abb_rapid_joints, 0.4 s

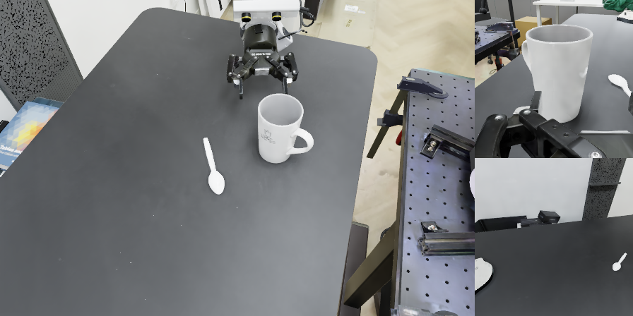R joints -24 65 -13 -77 48 67 19, 470 -105 82, -30 93 -21, 95 30 -1, 88. Camera 370 436 620, 16 -56 -81, -96 -28 0
MoveAbsJ [-24.4,65.4,-13.3,-77.0,48.3,66.8,18.8], vmax, fine, tool0;
g_MoveTo 88.0;

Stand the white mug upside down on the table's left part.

MoveAbsJ [-27.0,66.8,-12.6,-78.0,48.6,63.4,17.2], vmax, fine, tool0;
g_MoveTo 87.9;
